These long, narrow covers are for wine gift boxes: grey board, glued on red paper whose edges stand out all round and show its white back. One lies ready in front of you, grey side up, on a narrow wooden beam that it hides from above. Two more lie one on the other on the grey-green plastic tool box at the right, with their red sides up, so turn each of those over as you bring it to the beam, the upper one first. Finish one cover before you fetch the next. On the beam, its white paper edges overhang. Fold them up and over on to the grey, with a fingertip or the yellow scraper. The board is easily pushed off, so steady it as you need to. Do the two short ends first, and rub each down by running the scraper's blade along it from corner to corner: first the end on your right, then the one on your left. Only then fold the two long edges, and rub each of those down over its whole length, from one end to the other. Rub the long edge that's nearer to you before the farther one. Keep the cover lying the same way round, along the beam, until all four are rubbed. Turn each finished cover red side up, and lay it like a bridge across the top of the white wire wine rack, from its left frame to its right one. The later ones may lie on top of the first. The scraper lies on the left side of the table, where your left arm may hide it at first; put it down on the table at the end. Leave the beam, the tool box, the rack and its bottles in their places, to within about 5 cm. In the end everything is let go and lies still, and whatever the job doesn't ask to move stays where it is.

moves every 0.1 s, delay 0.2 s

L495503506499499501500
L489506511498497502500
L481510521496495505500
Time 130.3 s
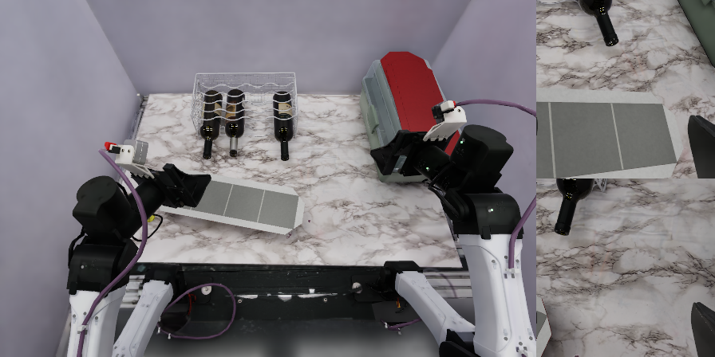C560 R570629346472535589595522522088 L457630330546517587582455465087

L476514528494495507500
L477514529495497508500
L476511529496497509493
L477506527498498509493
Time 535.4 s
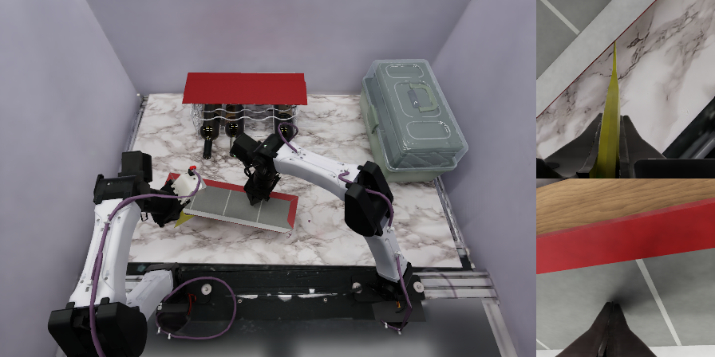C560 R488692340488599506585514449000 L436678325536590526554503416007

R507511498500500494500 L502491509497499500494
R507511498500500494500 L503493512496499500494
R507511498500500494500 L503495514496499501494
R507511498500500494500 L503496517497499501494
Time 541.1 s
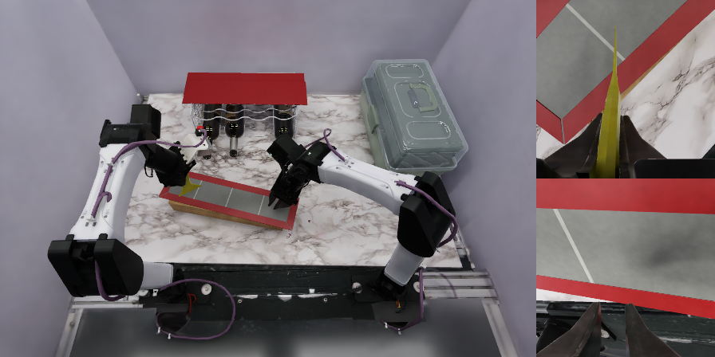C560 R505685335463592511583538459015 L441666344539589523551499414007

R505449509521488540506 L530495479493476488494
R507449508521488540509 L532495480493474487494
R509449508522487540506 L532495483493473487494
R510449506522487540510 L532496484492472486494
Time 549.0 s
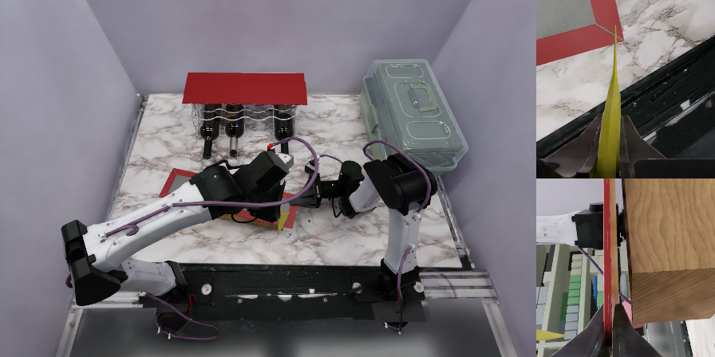C560 R515690340400504496504600499003 L505662318546583532584470455007

R502493496501495502497
R502492496502495502497
R502493496502495502497
R502493497502495501497
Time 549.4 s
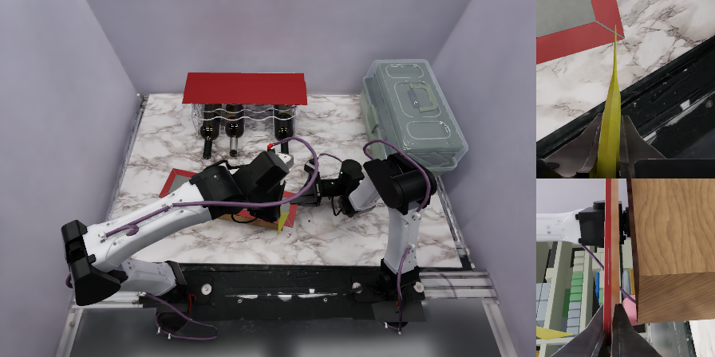C560 R515689340400503496503600498003 L505662318546583532584470455007

R501494499503496501497
R500495502503499501497
R500496504503501501497
R500497504503502500497
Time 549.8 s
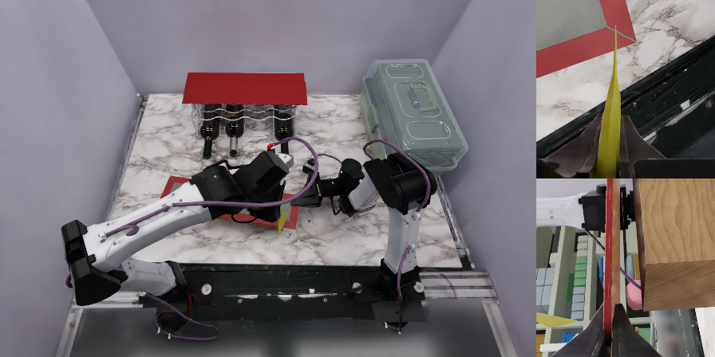C560 R516688338401502489502600498003 L505662318546583532584470455007

R499497504502502500497
R499497503502502500497
R499497503
R499497503
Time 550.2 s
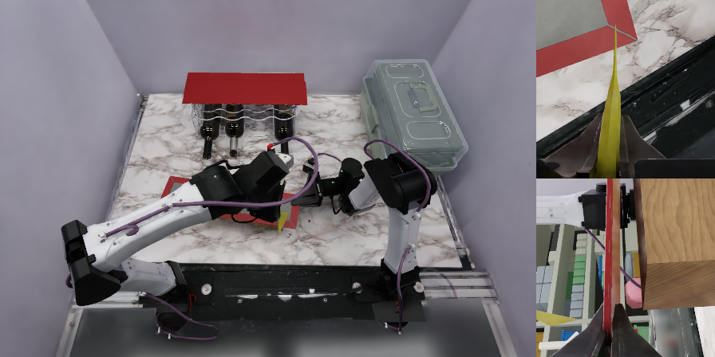C560 R516689339401502490502600498003 L505662318546583532584470455007

R499497502
R499498502
hold
hold
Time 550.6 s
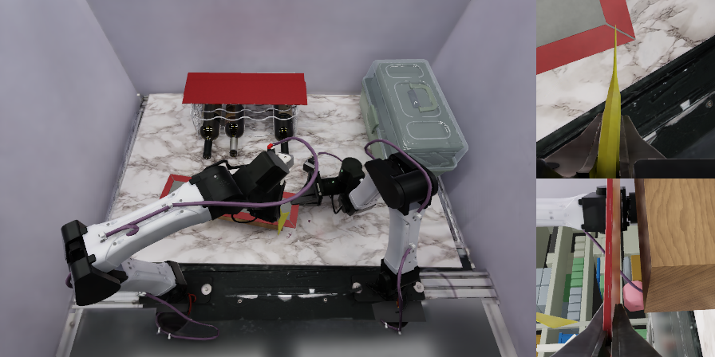C560 R516688339400502491502600500003 L505662318546583532584470455007

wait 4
R500506499 L504506499
R500511499 L509511499500498500494
R500514499 L512515499501497500494
R500516499 L514516498501496500494
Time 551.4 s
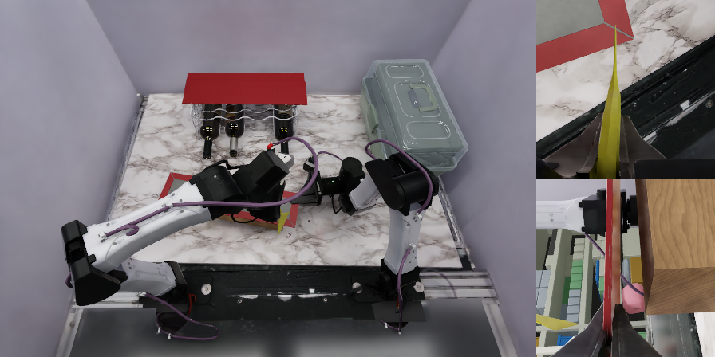C560 R516688340400502492502600500003 L505663318546583532584470455007

R500517499 L513514501502495499494
R500513499 L509507503502495498494
R500511499 L508506505502495498494
R500511498 L508506504502496498494
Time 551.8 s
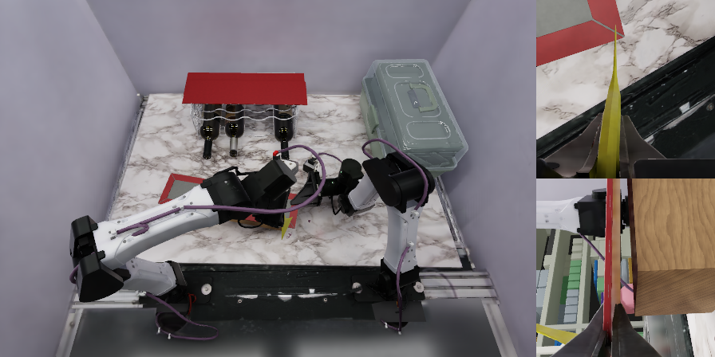C560 R516690340400502492502600501003 L508667316545584531585471457007

R500512498 L509508503502496498494
R500512498 L509510502502496499494
R500512498 L508508502502496499494
R500512498 L507505503502497499494
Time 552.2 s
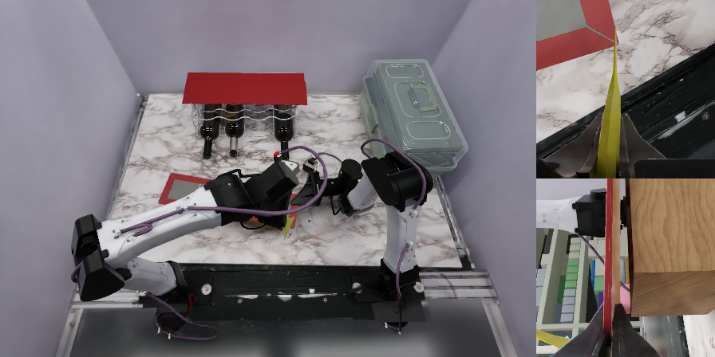C560 R516690340400502492502600502003 L510669316545583533586470458007

R500511498497500498497 L505503503502497499494
R500511498497500498497 L503502503502498499494
R500511498496500498497 L503502503
R500510498496500498497 L502503502
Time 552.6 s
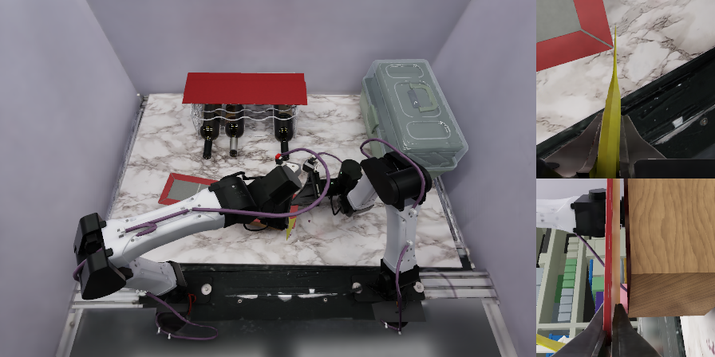C560 R516691340400502492502600504003 L511670317545583534586470459007

R500509498495500499497 L502503502
R501507498495500499497 L502502502
R501505498496500499497 L502501501
R501502498 L501500501
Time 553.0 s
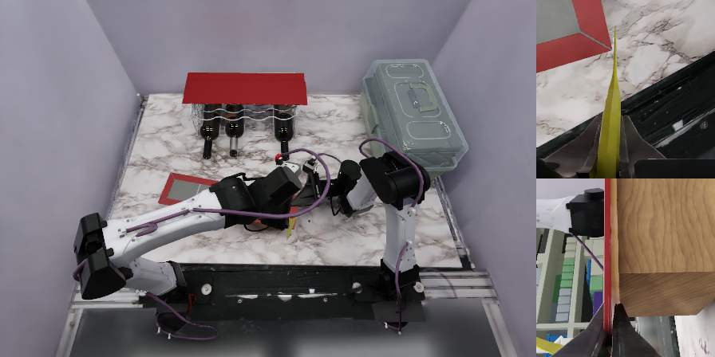C560 R516693340400502491502600501003 L511670317544583535587470460007

R500502498
R500502498
R501502498
R501502499
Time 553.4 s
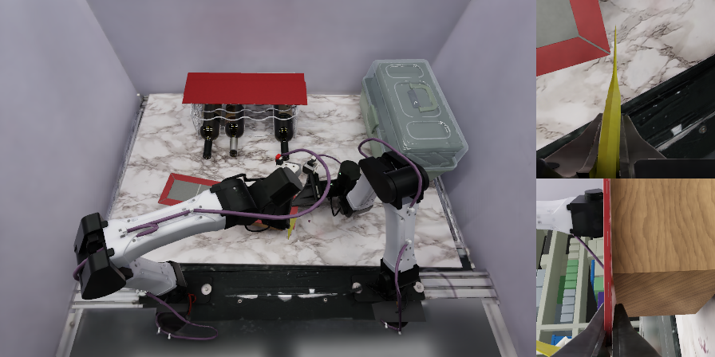C560 R516693340400502491502600501003 L511670317544582536587470460007

R501502499
R500502498
R500502498
R500502498
R501502499
R501501499 L499503499
R501502499 L498506498
R500502498 L498510498
R500501498 L500511499
R500501499 L502510500
R501501499 L503509501502501497494
R501501499 L502509501502501498494
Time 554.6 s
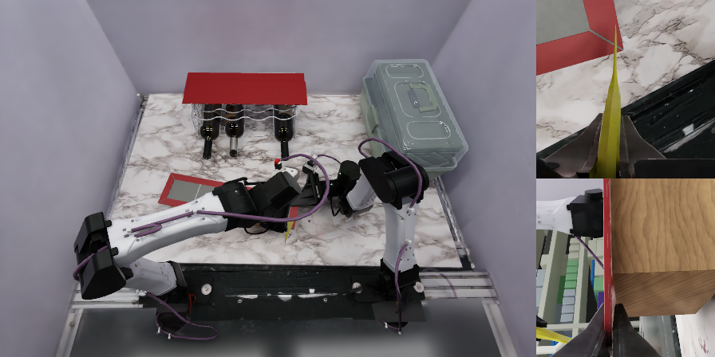C560 R516693340400502491502600501003 L510676316542584534588472460007

R500501499 L500510500501501500494
R500501498 L497511499
R500501499 L493513498499501504494
R501501499 L488513499499500506494
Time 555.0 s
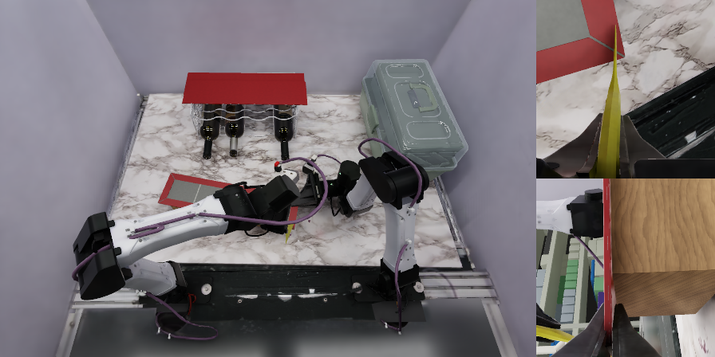C560 R516693340400502491502600501003 L511678317544582535587470460007

R501501499 L484513500499500507494
R501501498 L469513503499500507494
R500501498 L455513505499500507494
R500501498 L453513505499500508494
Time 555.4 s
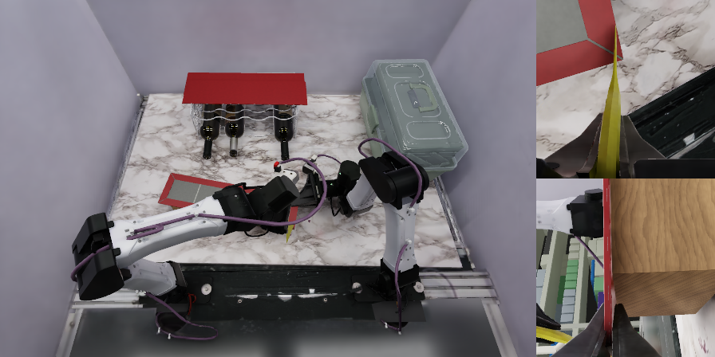C560 R516693340400502491502600501003 L511678317546581536586469460007

R500501499 L445513505499501510494
R501501499 L445513503498503510494
R501501499 L451513500498503510494
R501501499 L446513499497503510494
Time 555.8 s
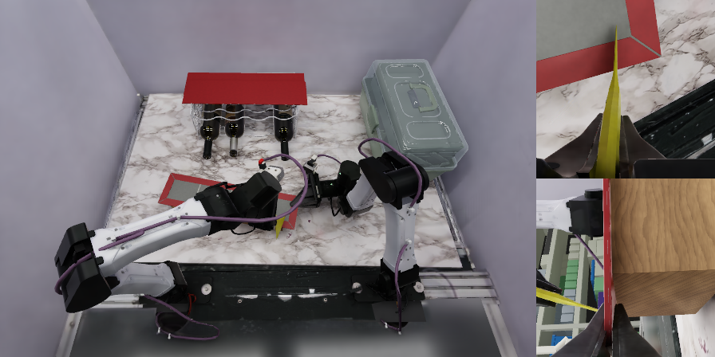C560 R516693340400502491502600501003 L500678320546580538587468462007

R500501498 L446513498496504510494
R500502498 L452514497496505509494
R500501498 L449514496496505510494
R501501499 L448514494495506510494
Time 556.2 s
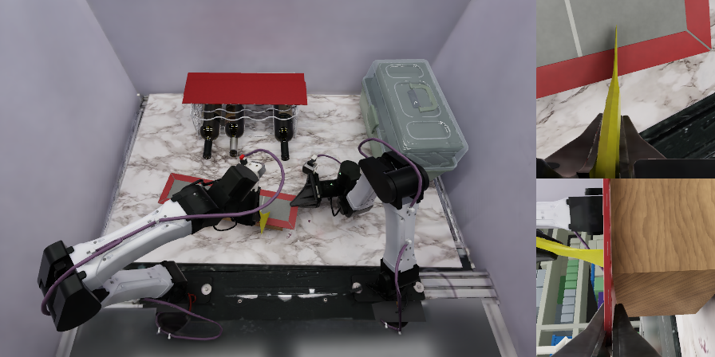C560 R516693340400502491502600501003 L488677324544580541588469464007

L453514493495505509494
R501502499 L450514493495505509494
R500501498 L450514492494506509494
R500501498 L455514491494506509494
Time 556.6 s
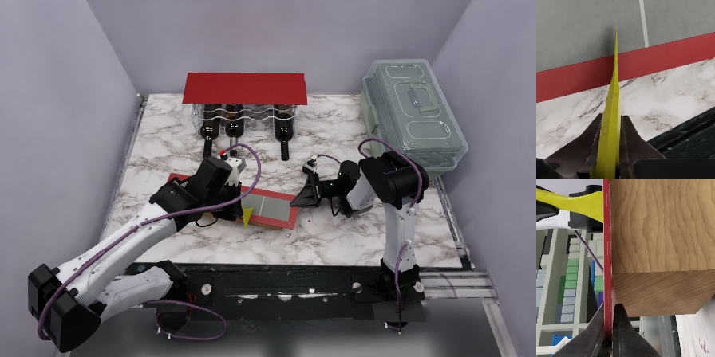C560 R516693340400502491502600501003 L477677327544580542589470464007

R500501499 L453514491494506509494
R501501499 L452514490494508508494
L457514489494507508494
R501502499 L455514489494507508494
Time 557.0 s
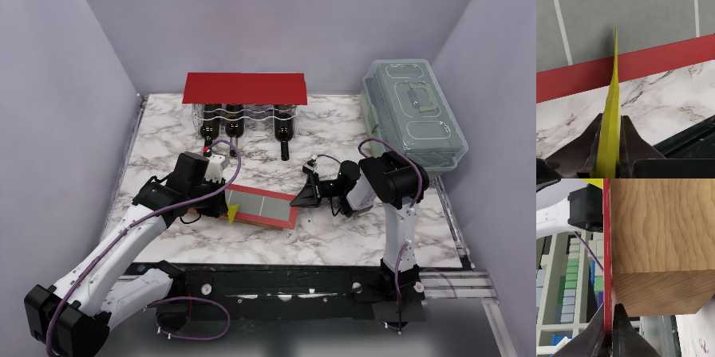C560 R516693340400502492502600501003 L466677330542580542589471465007

R500501498 L454513489494508508494
R500501498 L457513489493506508494
R500501499 L453513489493504508494
L453511490494503508494
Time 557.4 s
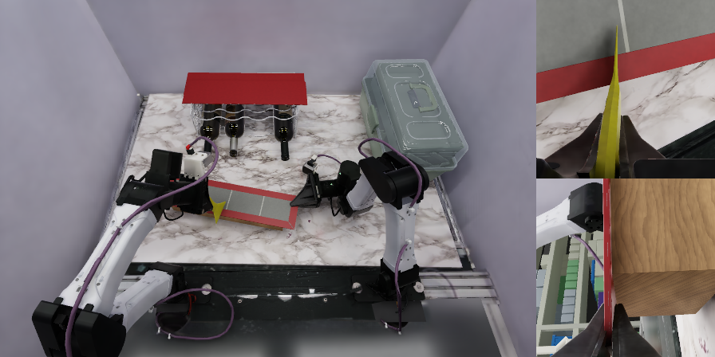C560 R516693340400502492502600501003 L454677332543580543589470466007

R501501499 L457510490493502508494
R501501499 L455510491494501508494
R501501499 L453510492494500508494
R500501498 L457509492494499508494
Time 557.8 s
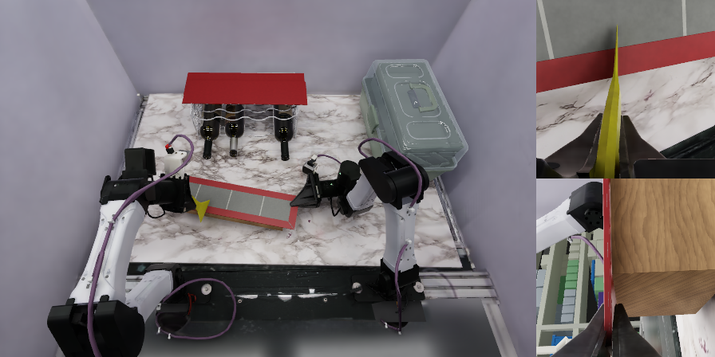C560 R516693340400502492502600501003 L444677332542580543590470468007

R500502499 L454509494495498508494
R500501499 L452509495495499508494
L455509495495499509494
R501501499 L451508497496498509494
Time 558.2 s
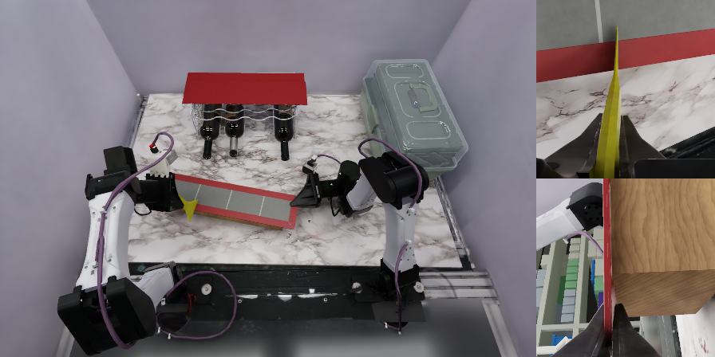C560 R516693340400502492502600501003 L434678333540580544591468475007

R501501499 L450508499497498509494
L451509498497498511494
R500502498 L447508500497497511494
R500502499 L444508502498498512494
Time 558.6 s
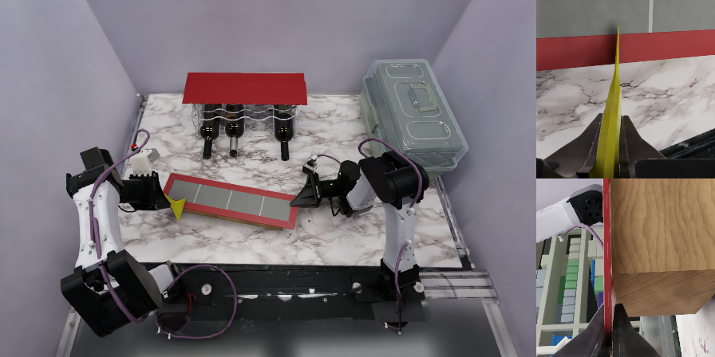C560 R516693340400502492502600501003 L424678334540580545592463483007

L448508502498498512494
L455508501498500512494
R501501499 L460508501499503513494
R501501499 L461508501499504513494
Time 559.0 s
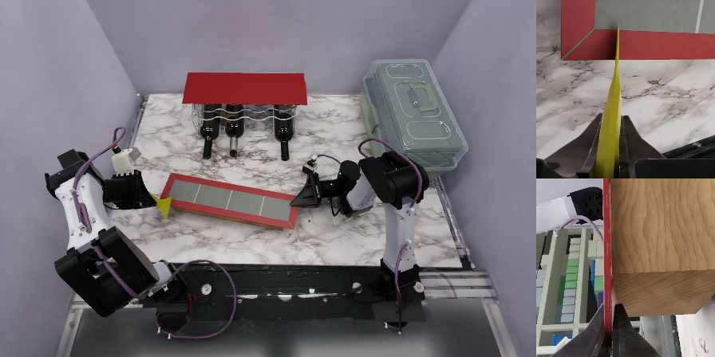C560 R516693340400502492502600501003 L415678335539580546592462489007

R500501499 L462508501499504513494
R500501499 L468506502499504512494
R500502499 L473505502500504511494
R501502499 L477494504502503508494
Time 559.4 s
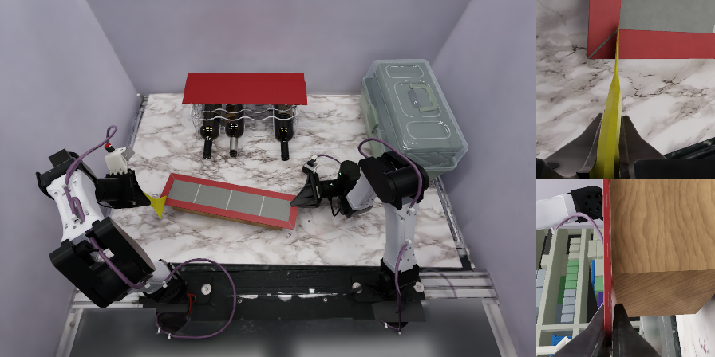C560 R516693340400502492502600501003 L411678335538580546592463488007

L481484506503503506494
R500501499 L485477505503503506494
R500501499 L495471504503503503494
R500501499 L518472502501506500494
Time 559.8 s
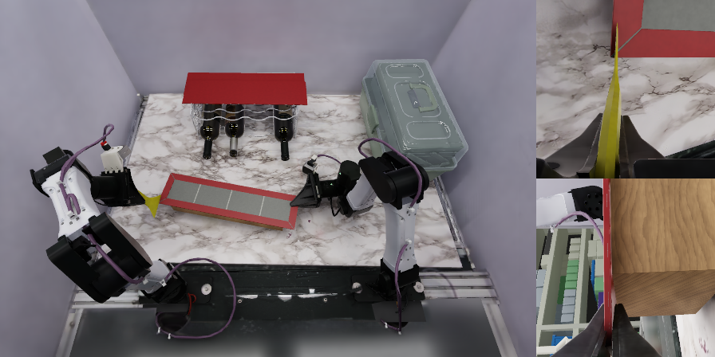C560 R516693340400502492502600501003 L406677337534582546594469487007

L535475501500509498494
L540480501499509497494
R501501499 L545482501500508497494
R501501499 L545484501500507498494
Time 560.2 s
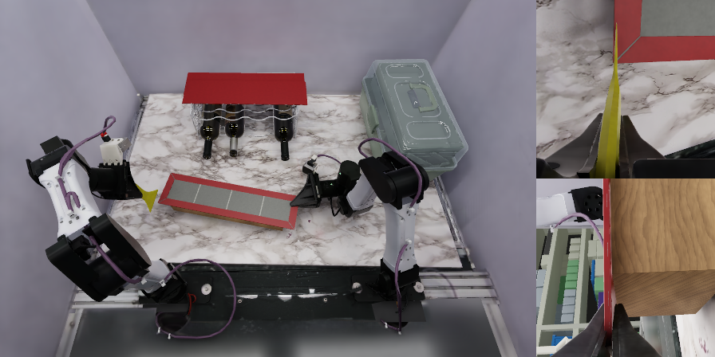C560 R516693340400502492502600501003 L411672339536583543593471479007

L549487502500507498494
R500501499 L551491502499507497494
L550495502498506497494
L548496503498506497494
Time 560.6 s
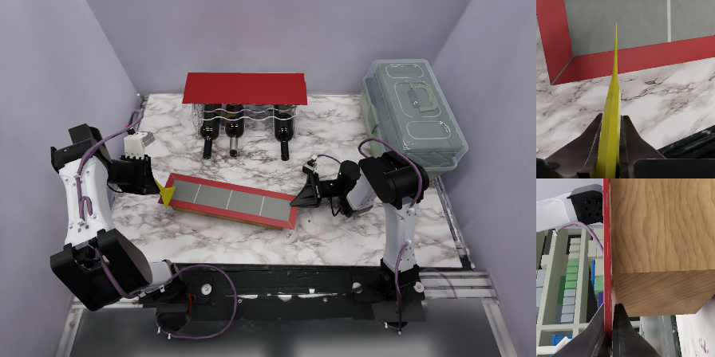C560 R516693340400502492502600501003 L425669341539583539591472469007

L547496504498506497494
R500501499 L547495505499506497494
R500501499 L546494505499506498494
R501502499 L547495506499506498494
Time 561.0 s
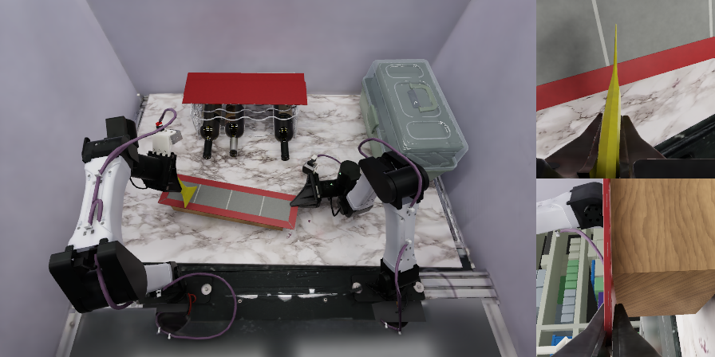C560 R516693340400502492502600501003 L440669342543584533587470461007

R501501499 L546495507499506498494
L545495509499506498494
R500501498 L545494511499506498494
R500501499 L546491513500506498494
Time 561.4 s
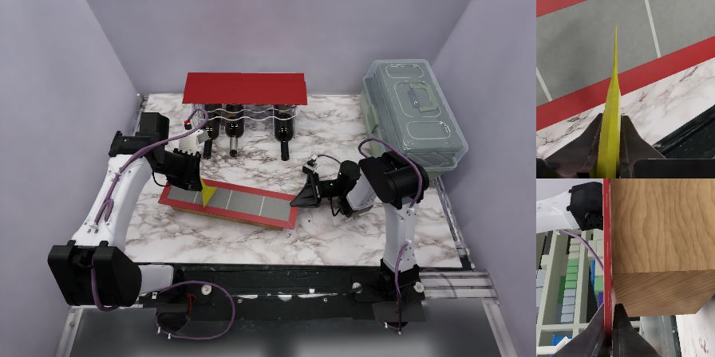C560 R516693340400502492502600501003 L455671342546585526583469453007

R500502499 L547488514501507497494
R501501499 L548488514501507497494
R501501499 L548489513501507497494
L548490512501507498494
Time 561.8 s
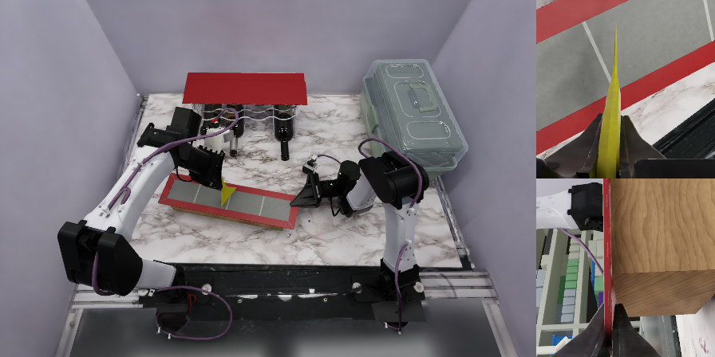C560 R516693340400502492502600501003 L469671344548586519578469445007

R500501498 L548490512500508498494
R500501499 L548489512500508497494
R500501499 L548489512500508497494
L548490509500508497494
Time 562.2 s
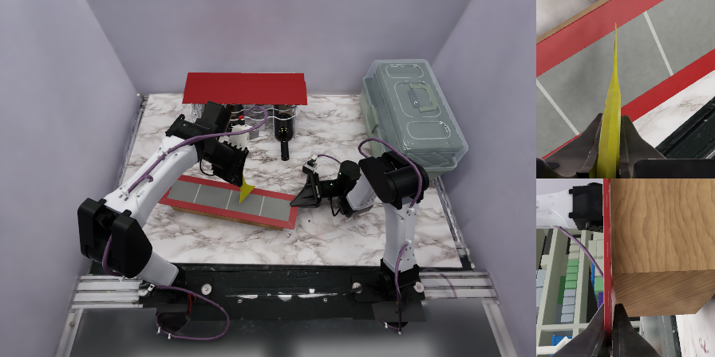C560 R516693340400502492502600501003 L483671347549586514572469438007

R501501499 L549490508500509497494
R500501499 L548490508499509498494
R500501499 L545493506499508498494
R500501498 L539495502498506499494
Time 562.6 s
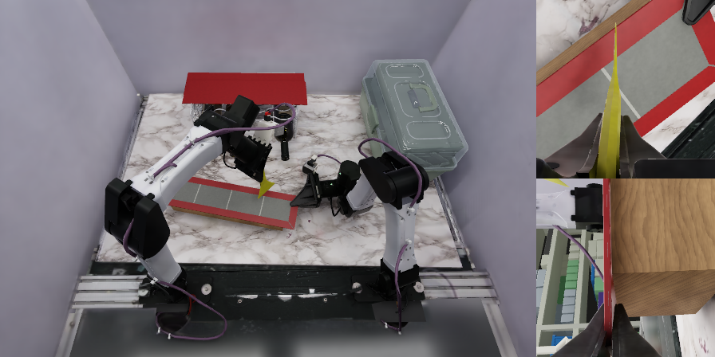C560 R516693340400502492502600501003 L498670350551585509565468431007

R501501499 L531497497497505499494
R501501499 L525495497497504499494
R501501499 L521494498498503499494
R500501498 L513493498
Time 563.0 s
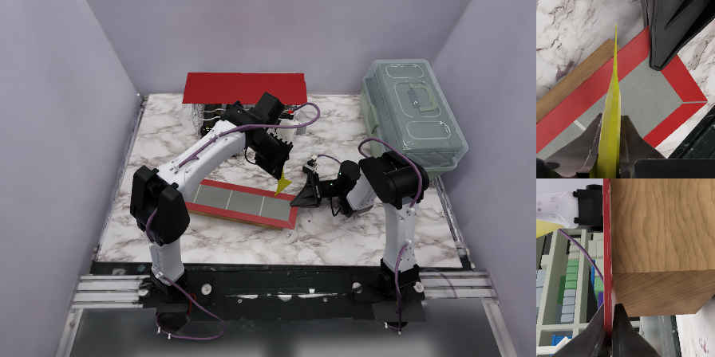C560 R516693340400502492502600501003 L510672352552585505561468427007

R500501499 L511495496
R500501499 L509496495
L511496496
R501501499 L512497496
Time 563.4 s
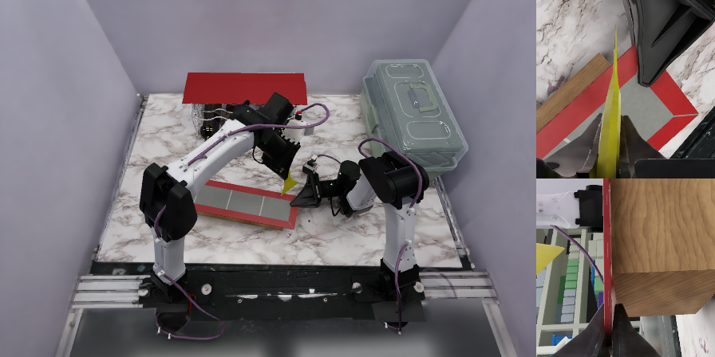C560 R516693340400502492502600501003 L513672352551586505560468427007

R501501499 L513497498
L513496499
R500501498 L512494500
L511492501500501497494
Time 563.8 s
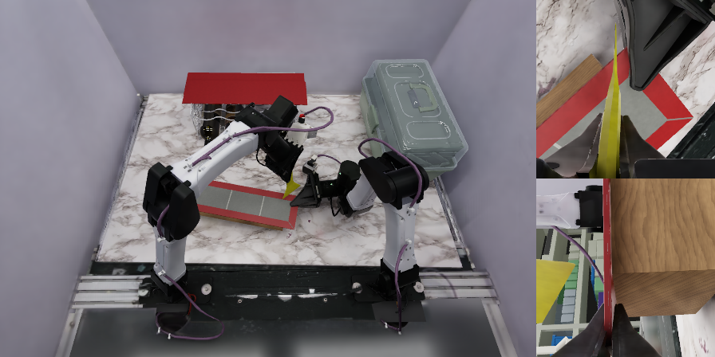C560 R516693340400502492502600501003 L515674350550587503561467427007

R500501499 L509491502500501497494
L507491502501501497494
L506491501500501497494
R501501499 L505492500
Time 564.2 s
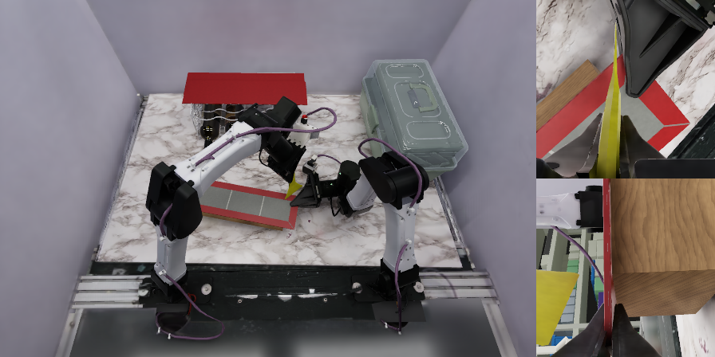C560 R516693340400502492502600501003 L516674351550586503560467427007

R500502499 L505492500
R500501499 L504493499
R500502498 L503495498
R501501499 L502498497
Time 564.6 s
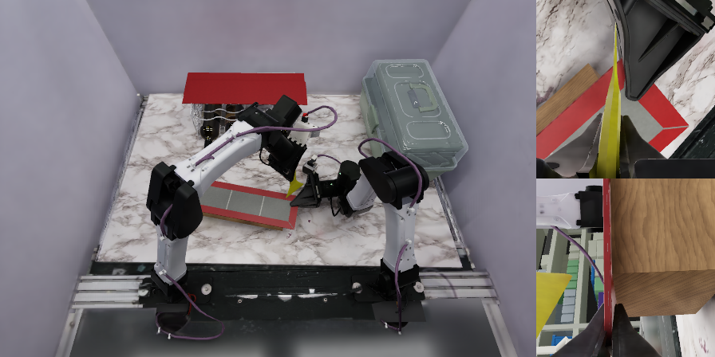C560 R516693340400502492502600501003 L517673351551586504560468427007

L501499496
R501501499 L500500496
R500502498 L500501497
R500501499 L500501498
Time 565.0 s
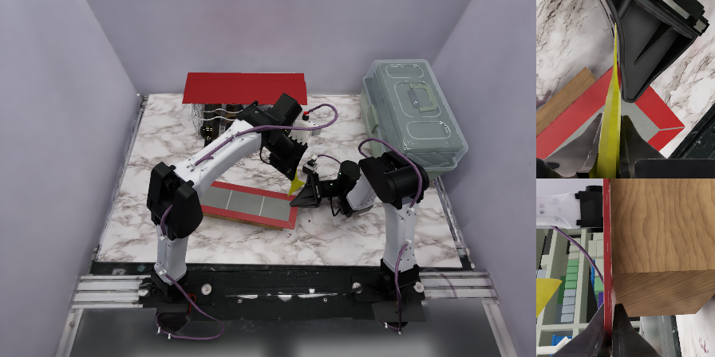C560 R516693340400502492502600501003 L518672351552585504559467427007

hold
hold
hold
R500501499 L500506500
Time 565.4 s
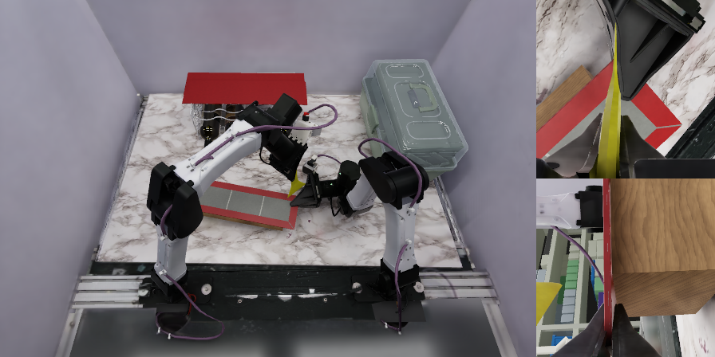C560 R516693340400502492502600501003 L518672351553585503559466427007

R500501499 L500511501499500502494
R501501499 L500516501
R501502499 L500520501
L498523501499500503494
L497528501499500504494
L495531501499500505494
L494533501499499506494
